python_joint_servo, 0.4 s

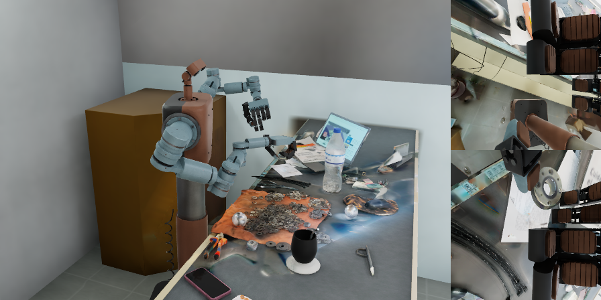R joints 152 -118 -6 55 -26 -53 -93, 434 142 68, 4 0 -100, -99 -15 -4, 37, tips -67 -72 107, -83 -130 117, -52 -123 110, -14 -82 62, 6 -92 53. L joints -151 1 -38 95 7 79 95, 289 413 141, 12 6 -99, 47 -88 0, 83, tips -75 65 113, -92 160 115, -68 171 112, -12 83 61, 8 92 54. Torso joints 256. Base. Head -6 49. Camera 384 -1915 850, -11 93 -34, 99 11 0
right.servo_j([2.661, -2.054, -0.098, 0.968, -0.456, -0.932, -1.620])
right.gripper.move(0.037)
right.move_thumb(-0.067, -0.072, 0.107)
right.move_index(-0.083, -0.130, 0.117)
right.move_middle(-0.052, -0.123, 0.110)
right.move_ring(-0.014, -0.082, 0.062)
right.move_little(0.006, -0.092, 0.053)
left.servo_j([-2.628, 0.022, -0.655, 1.665, 0.123, 1.380, 1.652])
left.gripper.move(0.083)
left.move_thumb(-0.075, 0.065, 0.113)
left.move_index(-0.092, 0.160, 0.115)
left.move_middle(-0.068, 0.171, 0.112)
left.move_ring(-0.012, 0.083, 0.061)
left.move_little(0.008, 0.092, 0.054)
torso.move(0.256)
base.move(0.000, 0.000, 0.000)
head.move(-0.099, 0.849)

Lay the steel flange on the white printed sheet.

right.servo_j([2.638, -2.054, -0.128, 0.936, -0.496, -0.917, -1.566])
right.gripper.move(0.034)
right.move_thumb(-0.068, -0.072, 0.107)
right.move_index(-0.083, -0.130, 0.118)
right.move_little(0.005, -0.092, 0.053)
left.gripper.move(0.084)
left.move_thumb(-0.075, 0.066, 0.113)
left.move_index(-0.091, 0.159, 0.115)
left.move_middle(-0.067, 0.170, 0.112)
left.move_ring(-0.012, 0.082, 0.061)
head.move(-0.100, 0.848)
